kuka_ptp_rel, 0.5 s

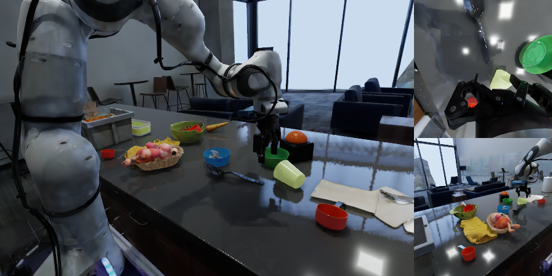R joints -5 13 -18 -119 1 131 68, 528 -226 96, -4 -5 -100, 100 -2 -4, 84. Camera -110 -521 436, 70 62 -34, 64 -76 -7

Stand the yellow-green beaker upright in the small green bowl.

PTP_REL {A1 9.67, A2 10.61, A3 -6.21, A4 11.80, A5 -19.01, A6 -9.47, A7 30.33}
